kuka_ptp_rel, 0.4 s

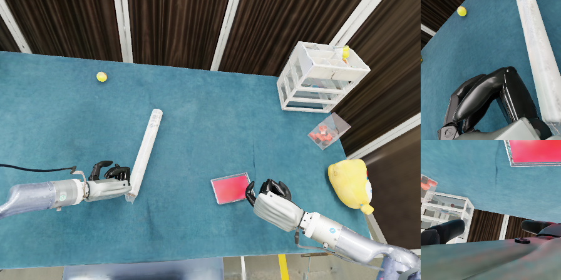R joints 13 -62 12 -83 -141 63 -65, 333 -302 158, 75 -22 -62, 9 97 -23, 63, tips -9 90 122, -20 141 139, -23 80 86, -37 79 74, -49 78 59. L joints -54 -83 -4 -83 108 24 99, 410 108 74, 81 22 -55, -19 -78 -60, 10, tips 20 94 102, 44 111 130, 40 80 83, 47 80 63, 64 78 55. Camera 134 -27 753, 47 -18 -86, -3 -98 19

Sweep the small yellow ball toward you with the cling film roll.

R: GRIP(68.9)
L: PTP_REL {A1 4.04, A2 -5.47, A3 2.77, A4 3.69, A5 5.10, A6 17.06, A7 -10.67}
L: GRIP(66.4)
L: SET_thumb({thumb_x 6.8, thumb_y -7.3, thumb_z 17.2})
L: SET_index({index_x 0.5, index_y 23.7, index_z 6.2})
